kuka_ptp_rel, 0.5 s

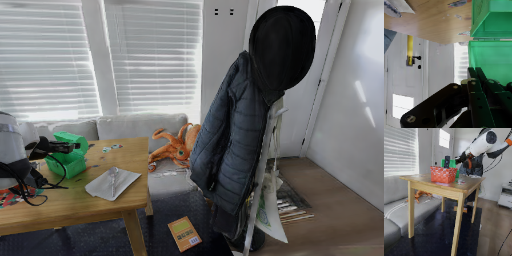R joints 21 -11 -12 -139 -112 150 125, 610 38 118, 85 -32 -41, 34 94 -2, 4. Camera 0 -419 463, 92 2 -39, 3 -100 1

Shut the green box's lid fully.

PTP_REL {A1 -1.11, A2 -0.07, A3 1.05, A4 -0.16, A5 -0.51, A6 -0.04, A7 0.67}
GRIP(0.0)
